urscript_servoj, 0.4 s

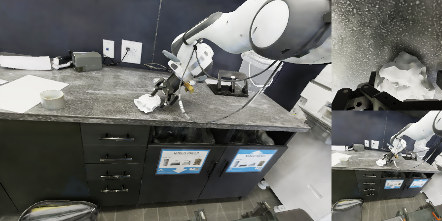R joints 7 53 -2 -75 44 121 -139, 722 198 24, -4 57 -82, -88 -40 -23, 88. Camera 34 353 432, 80 -25 -54, -18 -97 18
servoj([0.1283, 0.9260, -0.0404, -1.3031, 0.7623, 2.1111, -2.4191])
rq_move(1)

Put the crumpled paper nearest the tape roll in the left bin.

servoj([0.1289, 0.9328, -0.0413, -1.2947, 0.7664, 2.1127, -2.4218])
rq_move(0)
